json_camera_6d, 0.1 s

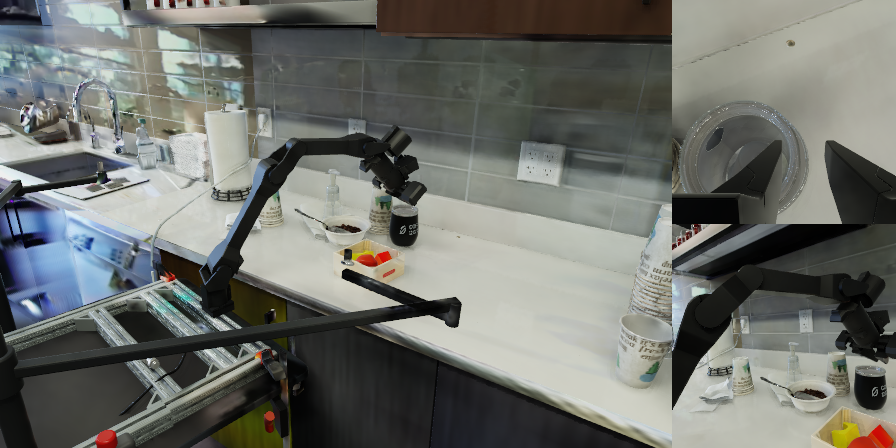R 214 -66 1389, 59 56 59, 48 34 -81, 22. Camera 616, 0 -93 -38
{"arm": {"position": [0.214, -0.066, 1.389], "rotation": [0.648, -0.758, 0.072, 0.485, 0.338, -0.807], "gripper": 0.022}}

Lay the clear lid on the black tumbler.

{"arm": {"position": [0.211, -0.075, 1.384], "rotation": [0.649, -0.757, 0.072, 0.485, 0.338, -0.806], "gripper": 0.028}}
